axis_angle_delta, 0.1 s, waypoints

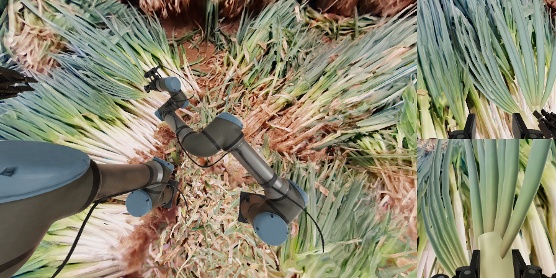R 681 506 259, 26 85 -45, 88 -40 -25, 36. L 420 740 587, 58 9 -81, 62 -69 37, 42. Camera 219 -40 947, 20 10 -98, 14 -99 -7

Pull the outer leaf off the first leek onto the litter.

right position: -0.1 0.1 -0.7; rotation: 0.22 -0.73 0.65 0.2; gripper: 3.5
left position: 0.0 0.0 0.0; rotation: -0.71 -0.09 0.69 0.1; gripper: 4.1
